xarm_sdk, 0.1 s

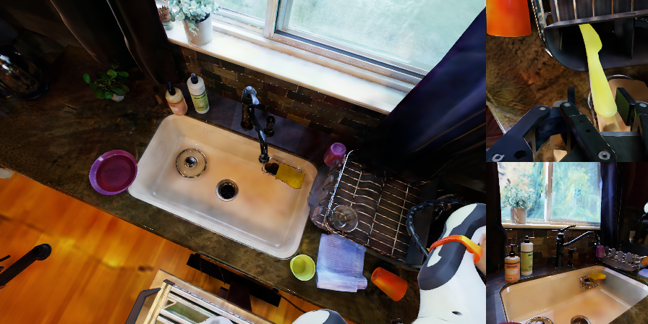R 520 -525 213, -3 -21 -98, 99 -16 0, 46. Camera 306 55 912, 31 13 -94, 41 -91 1
arm.set_servo_cartesian([519.9, -525.2, 212.5, 180.0, 12.1, 80.6])
arm.set_gripper_position(437)

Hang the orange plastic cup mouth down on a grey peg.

arm.set_servo_cartesian([520.1, -523.2, 222.1, 180.0, 12.1, 80.6])
